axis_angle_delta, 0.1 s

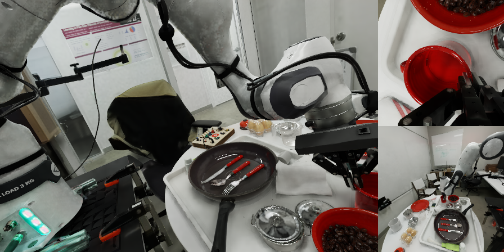R 653 -282 77, 10 -23 -97, -46 85 -25, 6. Camera 241 -483 450, 30 89 -34, 87 -40 -28

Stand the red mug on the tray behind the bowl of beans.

position: 0.4 -0.5 -0.3; rotation: 0.43 -0.81 0.40 1.2; gripper: 0.0
